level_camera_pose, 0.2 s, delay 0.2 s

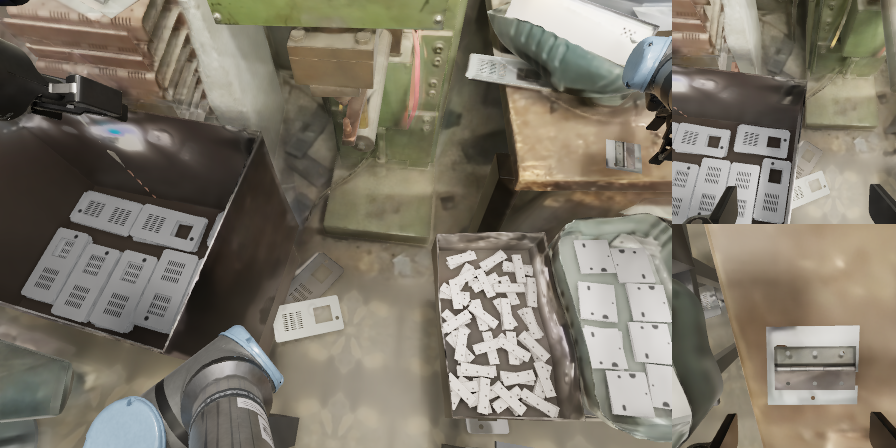R 605 712 515, 0 100 0, 28 0 96, 88. L -339 346 347, 5 88 48, 99 1 -11, 87. Camera 771, -8 89 45, 100 9 0
R651678379500600500528500596088 L415586337505588548599501489087

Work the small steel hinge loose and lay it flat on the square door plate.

R651678378500600500528500596088
